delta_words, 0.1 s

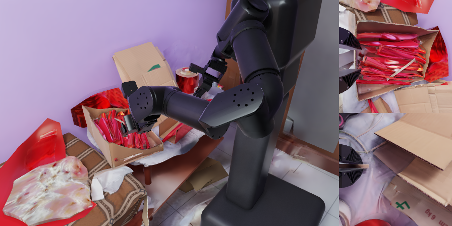R 132 772 1307, -47 88 1, 2 0 100, 8. L -144 618 821, -28 77 58, 90 0 43, 36. Camera 799, 0 55 84, 100 0 0

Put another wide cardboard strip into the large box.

R left 6 up 44 near 23 tipnear 5 cw 4 tipleft 1 close 8 L right 0 tipaway 0 open 1
